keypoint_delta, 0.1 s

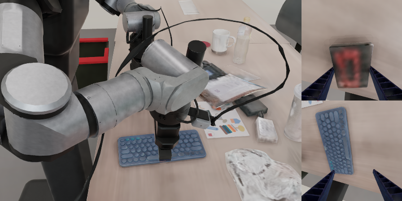R 22 523 541, -1 95 31, 4 31 -95, 86. L -46 603 930, 0 100 0, 45 0 -89, 78. Camera 647, -1 57 82, 100 1 0

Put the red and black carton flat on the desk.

R500500500500501496500499504 L515499468510500525490500474
